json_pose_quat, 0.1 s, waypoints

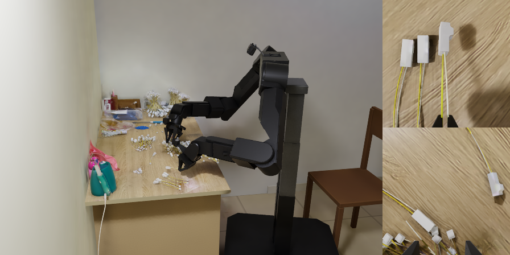R 485 20 69, 21 48 -85, 91 -41 0, 33. L 387 272 44, 52 -24 -82, -42 -91 0, 3. Camera 123 1777 798, 13 -93 -34, -99 -14 0
{"right": {"position": [0.485, 0.020, 0.069], "rotation": [0.151, -0.807, -0.524, -0.228], "gripper": 0.033}, "left": {"position": [0.387, 0.272, 0.044], "rotation": [0.065, 0.931, -0.204, 0.294], "gripper": 0.003}}

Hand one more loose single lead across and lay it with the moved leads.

{"right": {"position": [0.532, 0.038, 0.059], "rotation": [0.170, -0.787, -0.542, -0.243], "gripper": 0.034}, "left": {"position": [0.387, 0.271, 0.031], "rotation": [0.066, 0.931, -0.204, 0.295], "gripper": 0.000}}
